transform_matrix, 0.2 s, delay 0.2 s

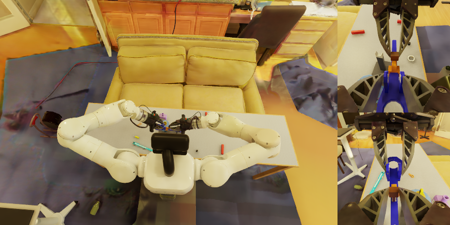R 318 2 433, 2 89 -46, 100 -2 0, 13. L 320 63 436, -2 -71 -71, -100 2 0, 26. Camera -164 -8 1500, 49 3 -87, 6 -100 0
right matrix: 0.010 1.000 0.017 0.318 0.460 -0.020 0.888 0.002 0.888 -0.001 -0.460 0.433; gripper: 0.013
left matrix: -0.013 -1.000 -0.016 0.320 -0.709 0.021 -0.705 0.063 0.705 0.002 -0.709 0.436; gripper: 0.026

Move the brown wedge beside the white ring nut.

right matrix: 0.014 1.000 0.020 0.319 0.466 -0.025 0.885 0.001 0.885 -0.003 -0.466 0.421; gripper: 0.000
left matrix: -0.014 -1.000 -0.015 0.321 -0.706 0.020 -0.707 0.062 0.708 0.001 -0.707 0.438; gripper: 0.000
